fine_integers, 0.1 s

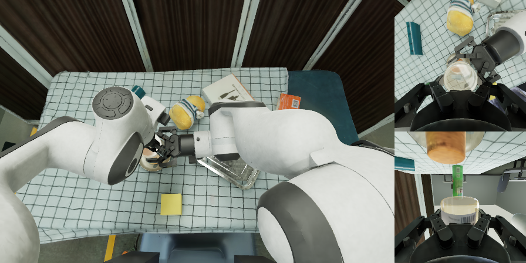R 432 168 168, -10 99 -1, -99 -10 0, 76. L 430 158 208, 12 4 -99, -50 -86 -10, 79. Camera 202 -12 847, 40 2 -92, 3 -100 -1
43234,16799,16783,-12914,11627,12830,7596,43005,15788,20769,-29541,8086,-1639,7912

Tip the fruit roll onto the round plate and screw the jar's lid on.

43234,16805,16771,-12914,11627,12831,3635,44167,16077,20449,-29561,8081,-1766,3901
